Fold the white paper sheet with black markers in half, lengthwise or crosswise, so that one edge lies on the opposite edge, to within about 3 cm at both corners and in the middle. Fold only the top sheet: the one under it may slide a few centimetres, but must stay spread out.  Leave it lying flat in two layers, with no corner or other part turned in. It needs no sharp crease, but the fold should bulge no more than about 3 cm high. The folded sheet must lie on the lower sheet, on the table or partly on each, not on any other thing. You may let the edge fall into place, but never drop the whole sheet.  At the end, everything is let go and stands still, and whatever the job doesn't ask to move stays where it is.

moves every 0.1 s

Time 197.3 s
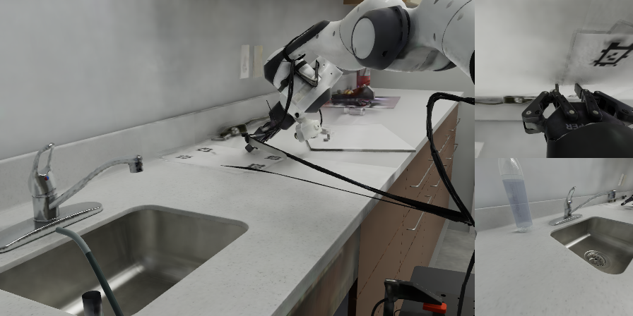C514 R513583607440573532454500411045e582504476

R503508499497499497460
R503506498497499497460
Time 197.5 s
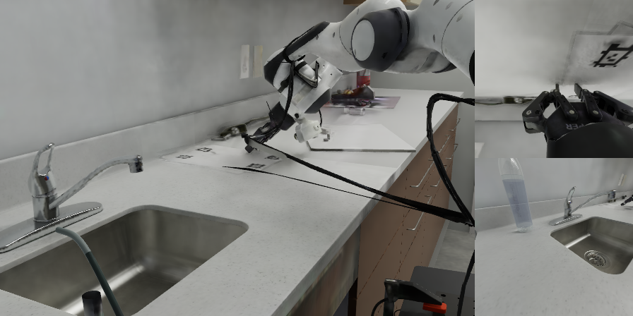C514 R513583607439573532454500411038e582505477

R503506498497500497460
R504507498497500497467
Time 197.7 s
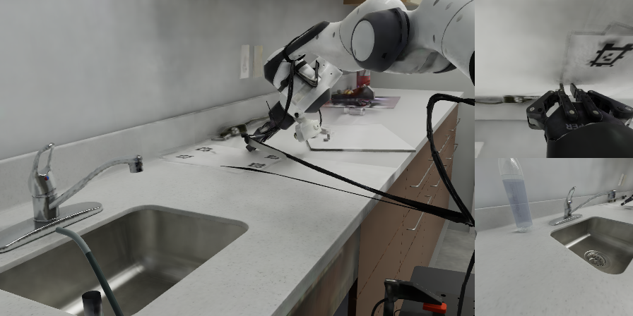C514 R513582607439573532454500411019e582505477

R504508497497500497477
R504508496497500497486
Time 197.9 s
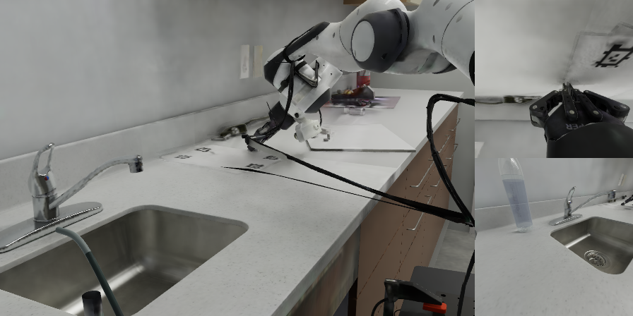C514 R513583607440573532454501411008e582505477

R504508496497500497492
R503507496497500498492
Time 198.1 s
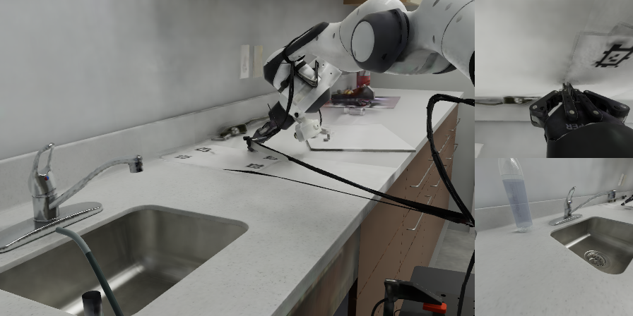C514 R513583607440574531454500411008e582505477

R503507497498500498492
R503506497
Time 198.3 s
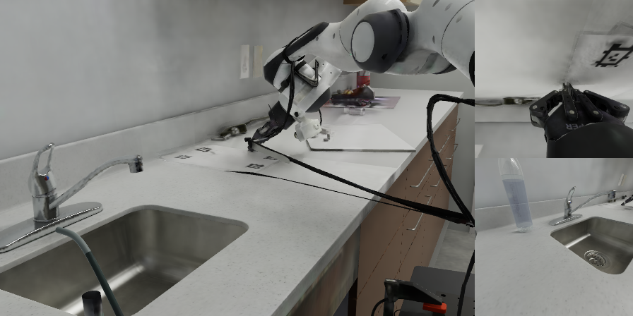C514 R513583607440574531454500411008e582505477

R503506497
R502506498
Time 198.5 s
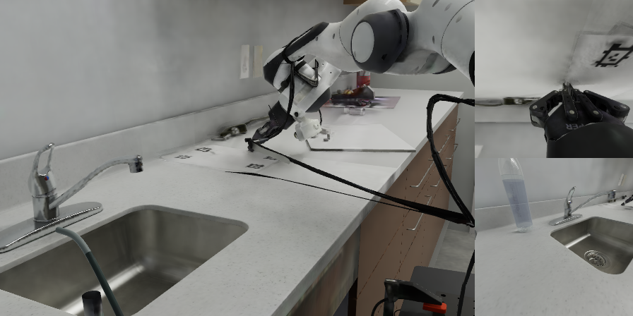C514 R513583607441574531454500411008e582505477

R502506498
R502506498
R502506498
R502506498
R502506498
R502506498
R502506498
R502506498
R502506498
R502506498
R502506498
R502506498
R502506498
R502506498
R505502496
R508499494
R509495493
R511492491
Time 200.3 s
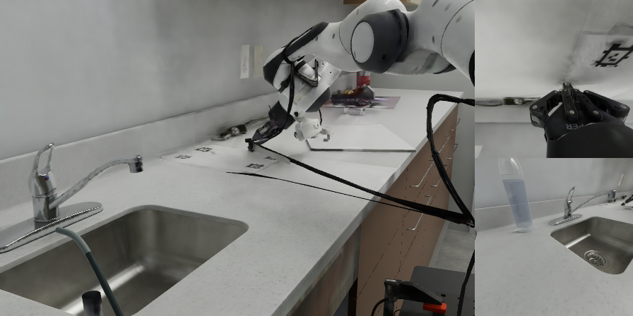C514 R514583607441575531454500411008e582505477

R512486489
R511479488
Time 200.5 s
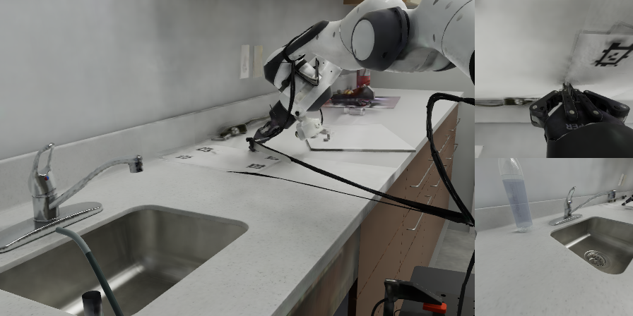C514 R515583606442575530454500411008e582504476

R508468486
R503457484
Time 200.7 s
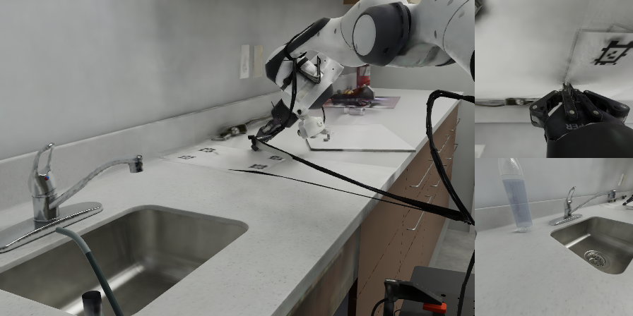C514 R516581606442576530453500412008e583501476

R497446479
R492439475
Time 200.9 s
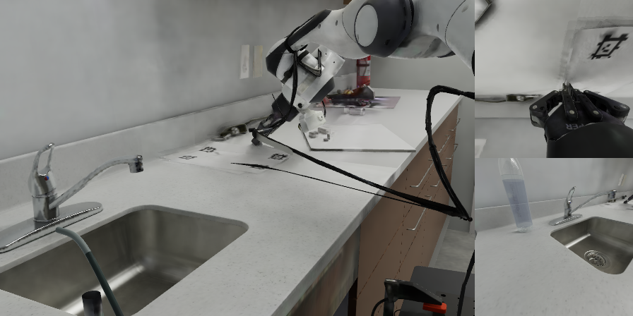C514 R516576604442576530454500411008e583497474

R487438466
R484440460
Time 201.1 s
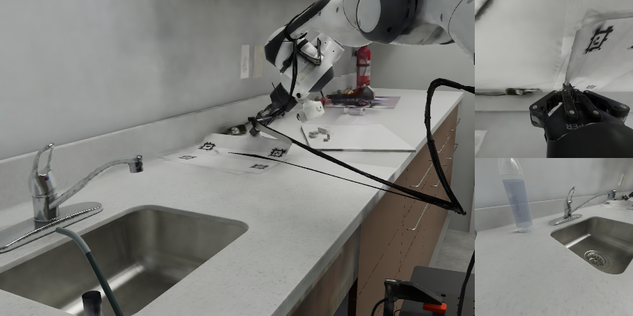C514 R514569602442575530454500411008e583491472

R482449453503500499492
R481457449505500498492
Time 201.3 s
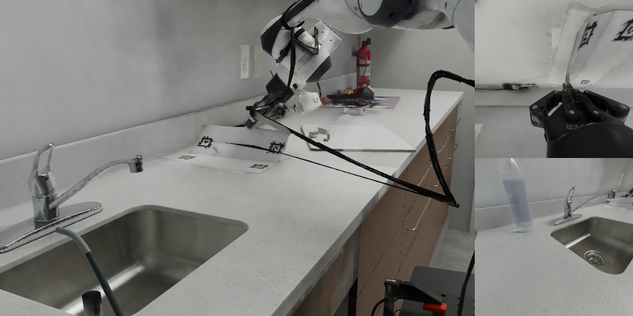C514 R511563597442576530455500411008e582484469

R485467455506501498492
R485474452507501498492
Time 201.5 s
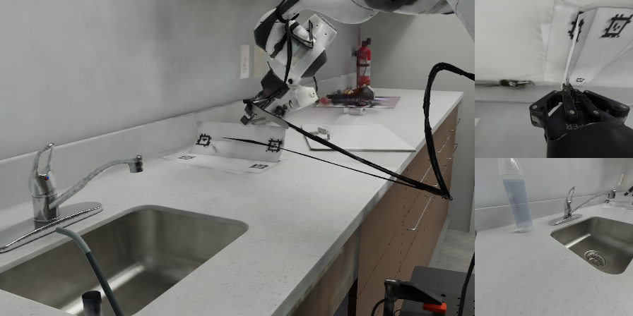C514 R508560591443576531455503411008e581478465

R484478450508501497492
R484481452508501498492
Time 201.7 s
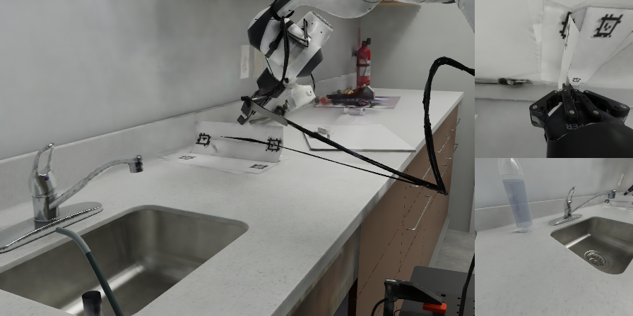C514 R505559586445577533454506411008e580474461

R482485449509500498492
R481488447509500498492
